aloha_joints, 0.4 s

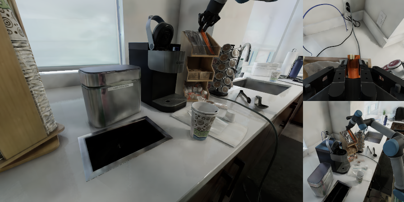R joints -208 -61 51 -121 -88 -3, 800 -260 419, 60 -27 -76, -41 -91 0, 19. Camera 279 493 305, 74 -54 -40, -58 -81 3
[-3.628, -1.060, 0.887, -2.106, -1.529, -0.049, 0.23]

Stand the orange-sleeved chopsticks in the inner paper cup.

[-3.628, -1.051, 0.791, -2.020, -1.529, -0.049, 0.21]
